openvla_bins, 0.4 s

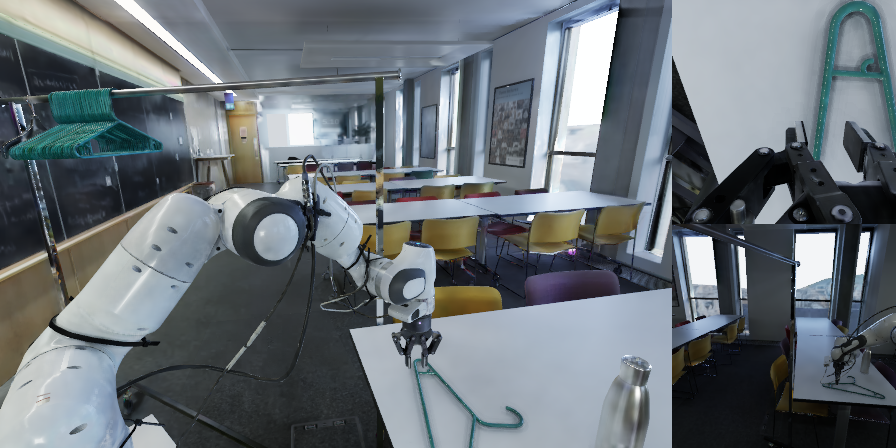R 219 381 900, 4 97 24, 100 -4 -2, 35. Camera 670, -4 -97 -25

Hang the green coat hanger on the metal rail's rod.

129 138 131 127 129 128 103
